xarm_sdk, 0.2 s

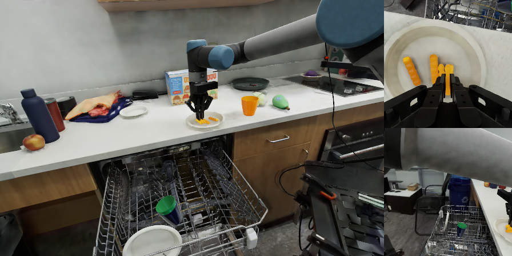R 746 -249 37, 0 0 -100, 65 76 0, 7. Camera 444 457 366, 39 -80 -45, -91 -41 -7
arm.set_servo_cartesian([745.9, -249.5, 36.9, 179.8, 0.0, 139.6])
arm.set_gripper_position(70)

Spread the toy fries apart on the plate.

arm.set_servo_cartesian([745.9, -248.2, 44.8, 179.8, 0.0, 139.0])
arm.set_gripper_position(0)
